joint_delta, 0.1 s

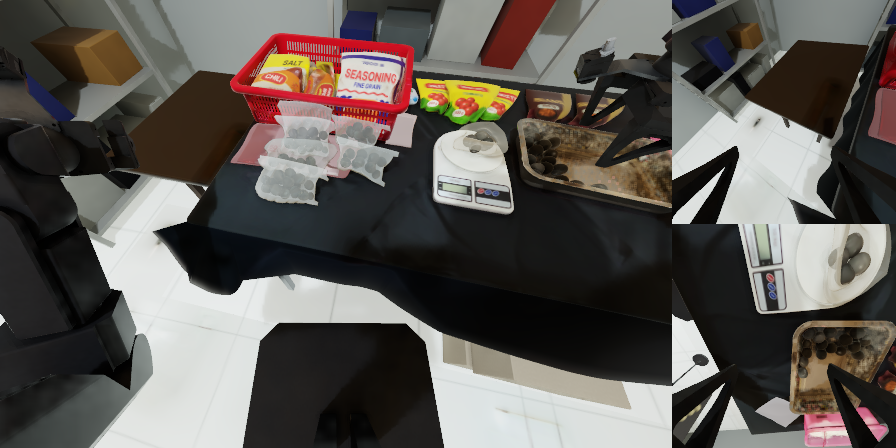R joints -102 68 102 -90 -93 51 89, 504 -385 160, 1 0 -100, 95 -30 1, 99. L joints 11 -27 19 127 10 6 -89, 497 421 147, 75 38 -54, 34 -92 -18, 99. Torso joints 140. Base. Camera 217 25 380, 51 0 -86, 1 -100 0

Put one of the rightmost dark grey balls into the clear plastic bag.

B510499502
